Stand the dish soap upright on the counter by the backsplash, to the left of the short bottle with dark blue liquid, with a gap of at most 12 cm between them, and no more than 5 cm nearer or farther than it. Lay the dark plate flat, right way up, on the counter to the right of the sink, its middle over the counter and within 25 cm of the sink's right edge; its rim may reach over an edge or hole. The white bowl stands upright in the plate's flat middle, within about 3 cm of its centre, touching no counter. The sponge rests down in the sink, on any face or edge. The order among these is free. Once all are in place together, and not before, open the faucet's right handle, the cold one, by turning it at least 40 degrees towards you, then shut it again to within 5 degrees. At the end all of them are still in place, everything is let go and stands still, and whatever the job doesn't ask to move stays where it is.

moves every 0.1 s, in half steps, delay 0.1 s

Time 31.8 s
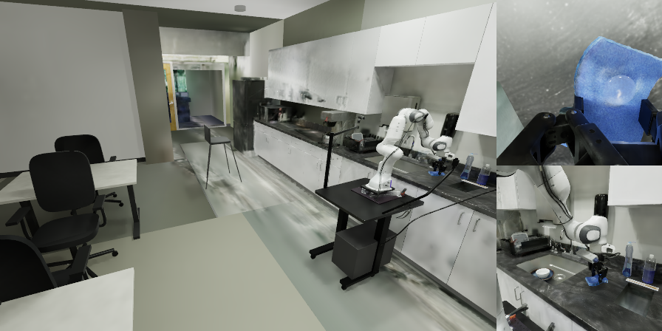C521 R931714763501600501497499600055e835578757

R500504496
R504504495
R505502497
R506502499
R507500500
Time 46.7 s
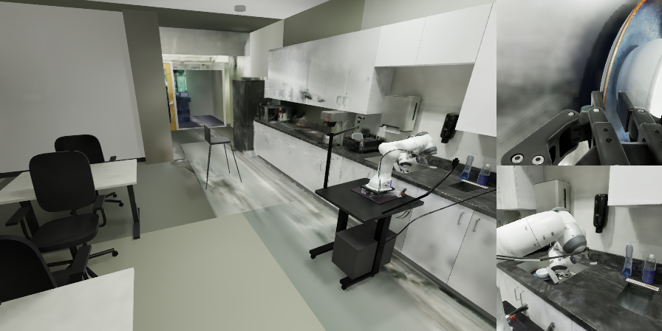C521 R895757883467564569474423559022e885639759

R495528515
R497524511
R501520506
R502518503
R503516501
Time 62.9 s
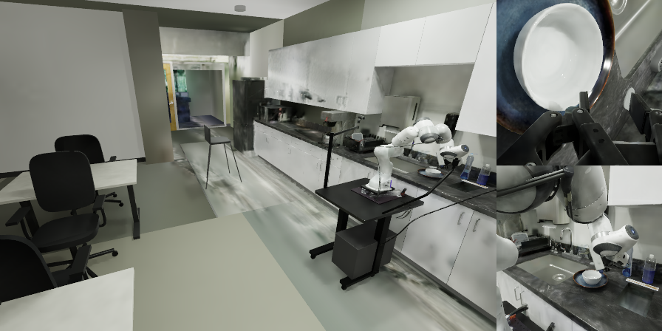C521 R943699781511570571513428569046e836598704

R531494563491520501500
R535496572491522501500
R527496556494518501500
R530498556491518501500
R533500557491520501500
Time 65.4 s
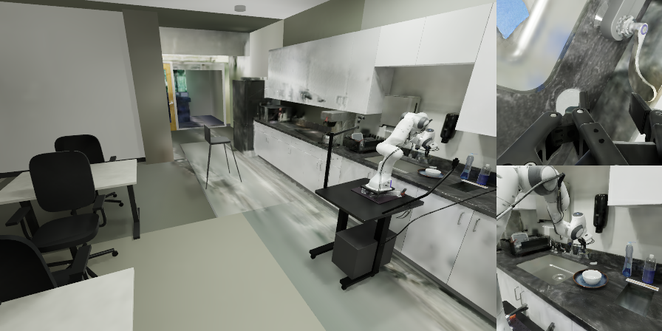C521 R964696849540583538551445566046e854591770

R539544568487518510500
R534548559489514509500
R534550554489512509500
R532552544488512507500
R532550535488510507500
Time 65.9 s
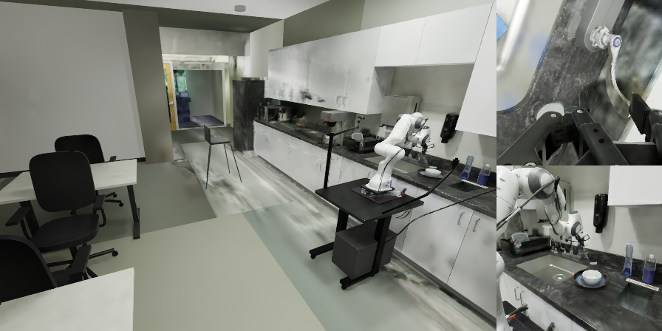C521 R968695861542585531558448563046e854595780

R529550530490508506500
R524550525490508506500
R522550518490506506500
R520550514490506506500
R517550513490504506500
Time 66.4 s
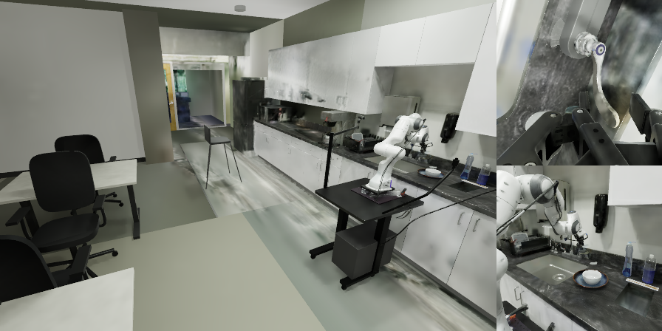C521 R971695867543586527562450560046e856599786

R517548513490504506500
R516550512490504506500
R513550506490504506500
R512550500490502506500
R510550497490502506500
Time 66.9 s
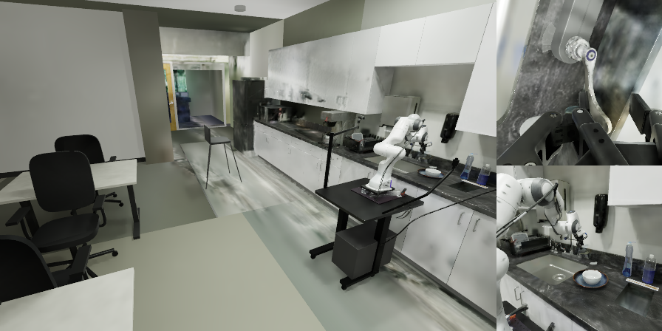C521 R972695871543586526564451559046e856601789

R508548493491500505500
R508548493491500505500
R505548493491500505500
R506542494493500504500
R506528499
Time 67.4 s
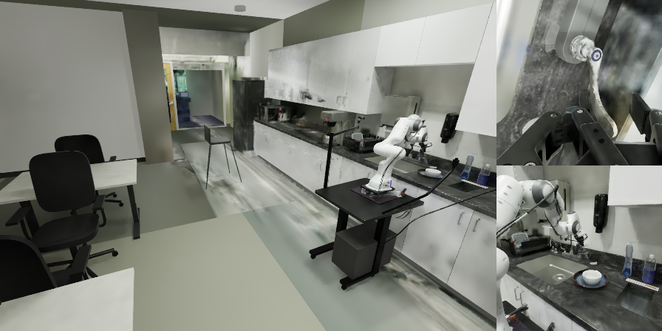C521 R972699870542588523565453560046e857603790

R504514502
R501500502
R500494500
R496492498
R495496496
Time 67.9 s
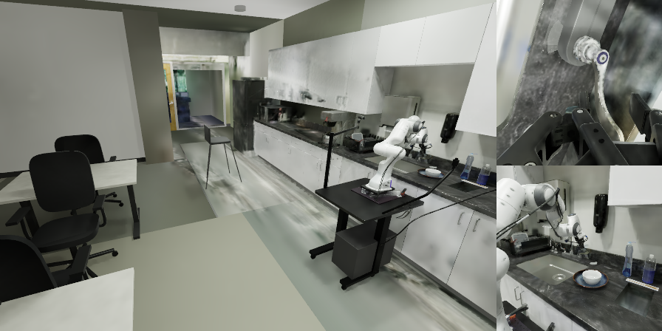C521 R974702870542588522565454561046e859605791

R495498496
R495498496
R495498496
R495498496
R495498496
R495498496
R503516501
R509532504
R516542507
R521548509
R523540512
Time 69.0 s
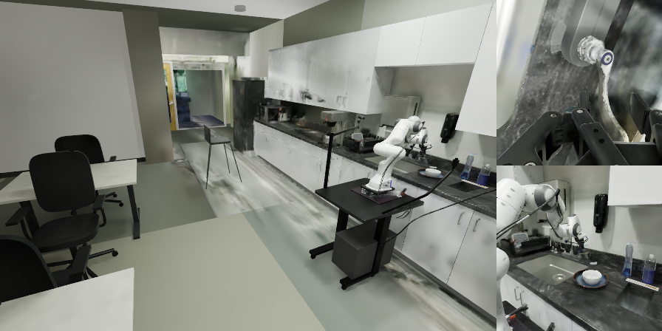C521 R973704870541589521565455561046e859606791

R528534516
R529528518
R529526518
R529526518
R529526518
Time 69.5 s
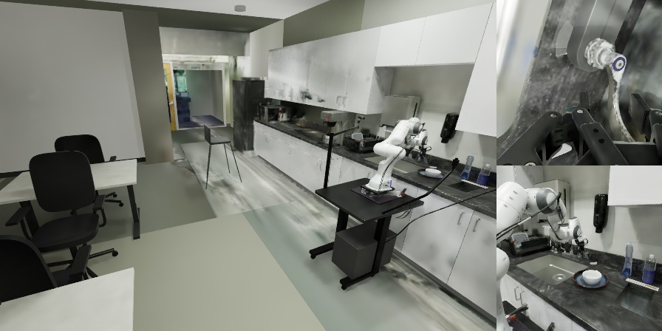C521 R974709870540589520566457561046e861609792

R529526518
R528522516
R528518516
R525512516504500495500
R524510514504500495500
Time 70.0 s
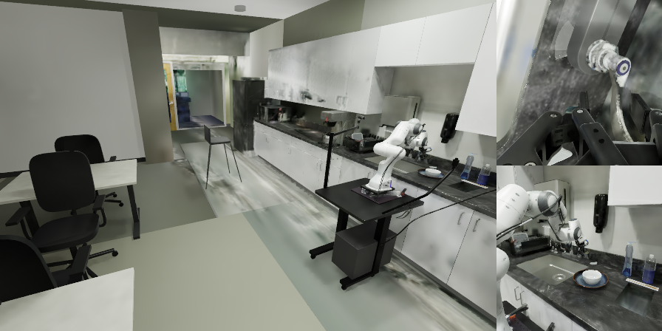C521 R975712870539590520566457561046e862612793

R521508513
R521508513
R518508511
R514508508
R507504505
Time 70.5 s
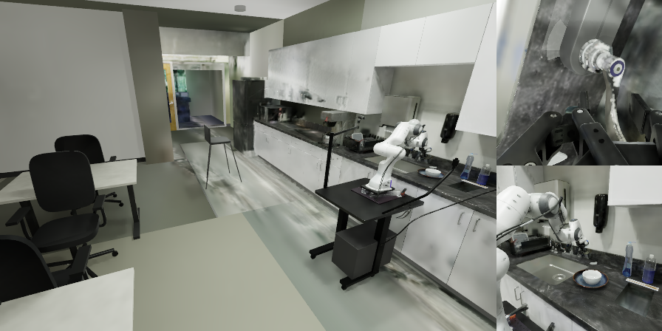C521 R977713872541589521566455561046e863614794

R504500502
hold
R497496499
R496496500
R495498499
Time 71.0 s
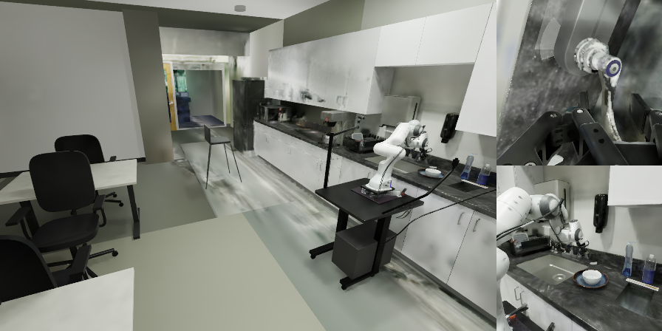C521 R979714872542588522565454561046e864615794

R495498499
R495498499
R495498499
R495498499
R495498499
R495498499498500501460
R496498498498500501460
R496498498498500501460
R496498498498500501466
R496498498498500501475
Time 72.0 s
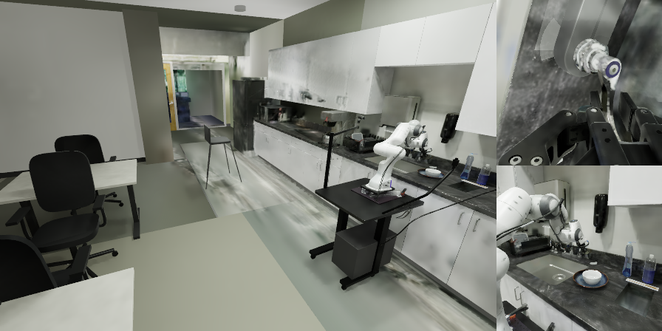C521 R978714873542588522565454561021e864615794

R496498498500500500484
R500496500500500500488
R500496500500500500488
R500496500500500500488
R500496500
R500496500
R500496500
R500496500
R493498495504514502490
R487498489506530506490
R483498487508542509490
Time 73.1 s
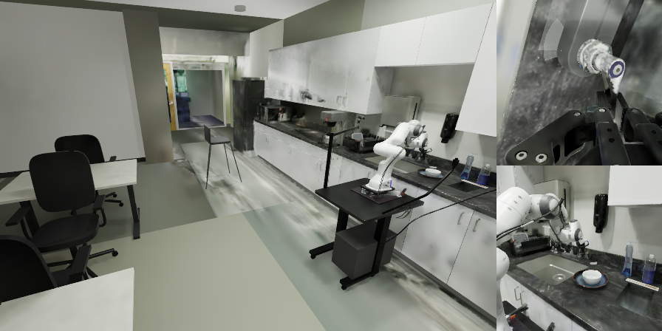C521 R978714872541589521567455559013e864615794

R480498486509548511490
R481498488509552511490
R480500489509554511490
R481500490510554510490
R479500491510554510490
